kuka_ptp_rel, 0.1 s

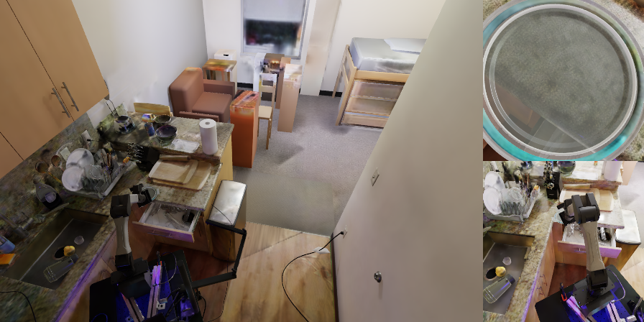R joints -14 140 91 -2 1 -17, 527 -151 12, 60 -17 -78, -2 -98 20, 50. Camera -786 -352 1499, 67 -29 -68, -40 -92 0

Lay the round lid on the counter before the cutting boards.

PTP_REL {A1 -0.01, A2 -0.06, A3 -0.07, A4 0.03, A5 0.00, A6 -0.01}
GRIP(9.0)
